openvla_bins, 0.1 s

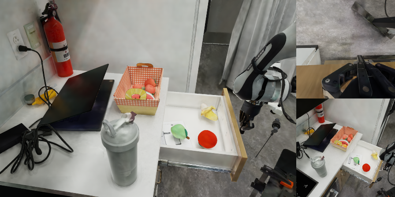R 432 152 938, -7 85 51, -13 50 -85, 0. Camera 551, 1 -81 -59

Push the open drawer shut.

122 127 129 128 128 129 0
